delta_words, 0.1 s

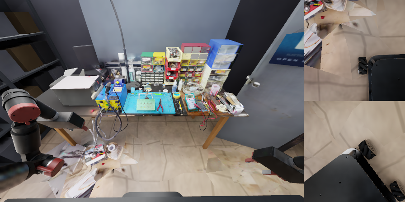R 515 577 185, -6 96 26, 78 21 -60, 70. L -393 467 329, 2 96 30, 100 -2 -3, 70. Base. Camera 652, 0 64 77, 100 0 0

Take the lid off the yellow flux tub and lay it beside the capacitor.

R right 18 up 20 tipnear 4 cw 9 tipright 1 L right 0 tipaway 0
